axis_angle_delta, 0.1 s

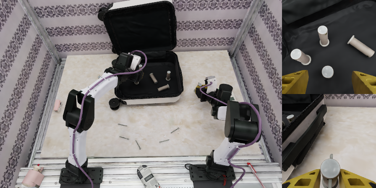R 419 -308 92, 86 35 -37, 32 -94 -13, 20. L 505 42 133, 62 -32 -72, -46 -89 0, 50. Camera -174 -15 977, 54 3 -84, -2 -100 -4

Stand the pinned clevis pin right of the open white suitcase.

right position: 3.8 -0.5 3.3; rotation: -0.29 -0.83 -0.47 8.4; gripper: 0.0
left gripper: 5.1
